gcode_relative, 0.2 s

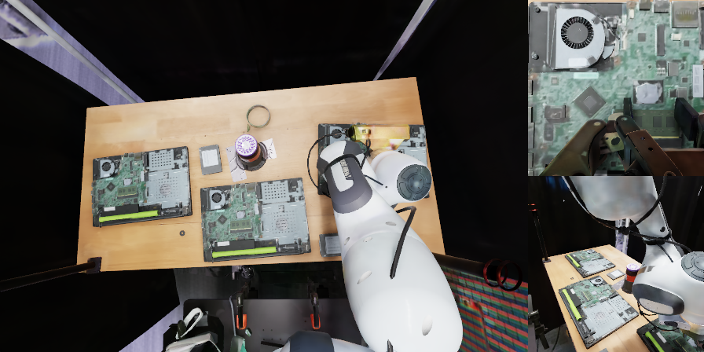R 652 -160 49, 38 4 -93, 10 -100 0, 45. Camera 424 58 861, 16 10 -98, 13 -99 -8

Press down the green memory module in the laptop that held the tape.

G91 G1 X0.1 Y0.5 Z0.2 A0.0 B0.0 C0.0 S45.3
